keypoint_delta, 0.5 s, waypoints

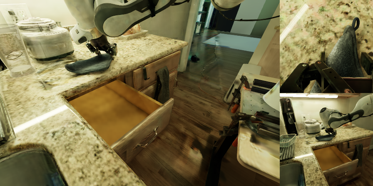R -170 248 658, 6 84 54, 98 6 -20, 64. Camera 261, 0 59 81, 100 0 0

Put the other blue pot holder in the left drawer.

R516455487535504489457499507
